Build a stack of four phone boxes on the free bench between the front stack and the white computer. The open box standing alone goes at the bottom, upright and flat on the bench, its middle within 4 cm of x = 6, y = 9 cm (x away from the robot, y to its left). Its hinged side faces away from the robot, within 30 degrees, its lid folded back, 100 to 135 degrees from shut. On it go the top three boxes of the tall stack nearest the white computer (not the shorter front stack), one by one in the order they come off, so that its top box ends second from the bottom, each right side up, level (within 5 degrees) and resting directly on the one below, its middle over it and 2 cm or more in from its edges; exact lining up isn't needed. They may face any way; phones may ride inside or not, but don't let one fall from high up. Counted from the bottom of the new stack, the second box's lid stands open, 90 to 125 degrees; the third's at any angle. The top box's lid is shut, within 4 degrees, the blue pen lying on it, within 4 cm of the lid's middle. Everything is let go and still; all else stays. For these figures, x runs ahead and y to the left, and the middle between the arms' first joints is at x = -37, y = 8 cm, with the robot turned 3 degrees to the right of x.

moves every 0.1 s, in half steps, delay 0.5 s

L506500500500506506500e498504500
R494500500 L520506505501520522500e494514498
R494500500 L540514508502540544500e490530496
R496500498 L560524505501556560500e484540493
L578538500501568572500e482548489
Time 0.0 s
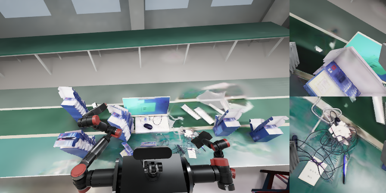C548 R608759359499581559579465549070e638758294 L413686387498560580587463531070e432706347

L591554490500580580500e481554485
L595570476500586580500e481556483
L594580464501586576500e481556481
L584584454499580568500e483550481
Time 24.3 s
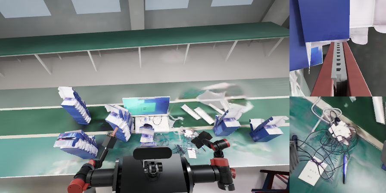C548 R608759359499581559579465549070e638758294 L434739367537474589491403476000e408758230

L480506509496502502500
L477506511
L478508509498500502500
L478508509496500502540
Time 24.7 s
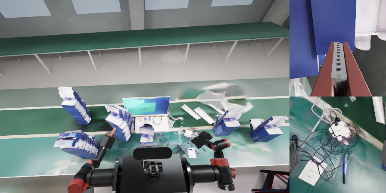C548 R608759359499581559579465549070e638758294 L430741368537477590492403479000e402757230

L477506511494500502540
L480506509496500502540
L478508509496498504540
L475508511492496504533
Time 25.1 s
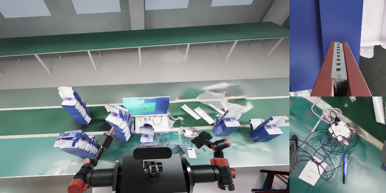C548 R608759359499581559579465549070e638758294 L425742370538480590493402481000e396757232

L478506509494498502521
L478506509494498504508
L476508509492496504500
L480506507494496504500
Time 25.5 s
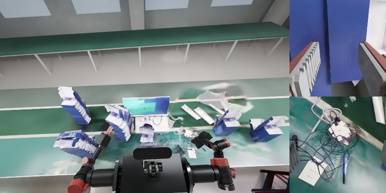C548 R608759359499581559579465549070e638758294 L420744373538484591494401485045e390755234

L480508509494498502500
L478508509494498502500
L480506509494498504500
L488504505
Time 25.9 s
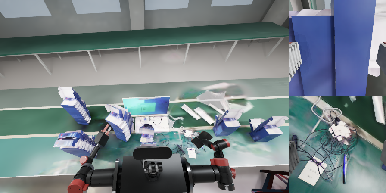C548 R608759359499581559579465549070e638758294 L414745375535490593497401490066e381752235

L490502504498498502500
L486500505496498502500
L484500507494498502500
L490500506
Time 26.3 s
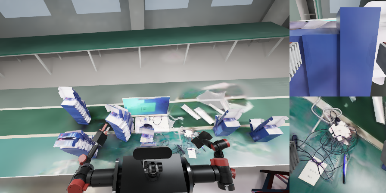C548 R608759359499581559579465549070e638758294 L410746377534495594499400495066e372748237

L494490504
L494478504498498500500
L498484504
L500484502
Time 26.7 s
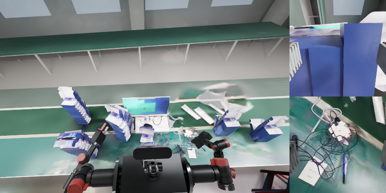C548 R608759359499581559579465549070e638758294 L407746378532498595500400498066e366743239

L500476502
L502476502
L502488502
hold
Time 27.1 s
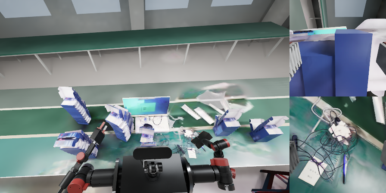C548 R608759359499581559579465549070e638758294 L406743379531499595500400498066e359738242

hold
hold
hold
L502502510500504502500
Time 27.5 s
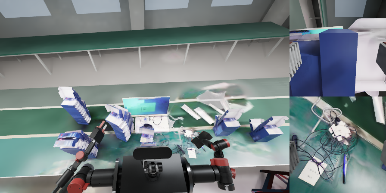C548 R608759359499581559579465549070e638758294 L406739380531499595500400499066e354734244

L505502522
L507500524500504500500
L507500522500504500494
L507500522502502500494
L507498522502502500493
L507498520500500500495
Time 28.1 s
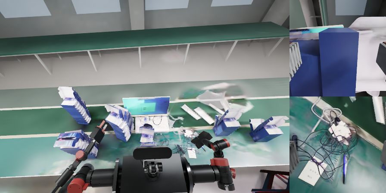C548 R608759359499581559579465549070e638758294 L406740382533500594501400500066e353733247

L507498520
L507498520
L507498520
L507498520
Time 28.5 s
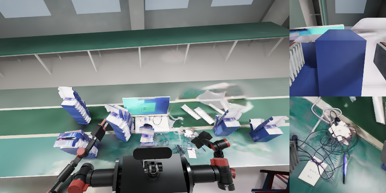C548 R608759359499581559579465549070e638758294 L408740386535499594500400499059e351734253

L507496520
L507496518
L504498510500500500494
L500500504500500500494
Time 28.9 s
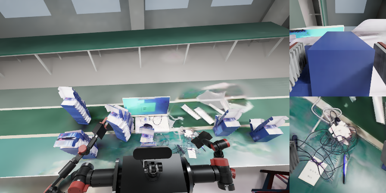C548 R608759359499581559579465549070e638758294 L410740391535499594500400499057e349733259

L500500500500500502488
L500500500500500502488
L500500500500500500488e506508496
L500500500500500500488e506508496
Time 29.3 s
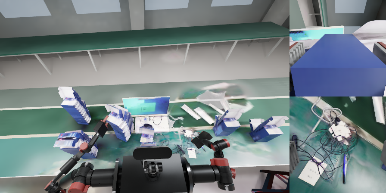C548 R608759359499581559579465549070e638758294 L411740394535499594500400499054e348733263

L500500500500500500488
L500500500500500500494
L500500500500500500488
L500500500500500500494
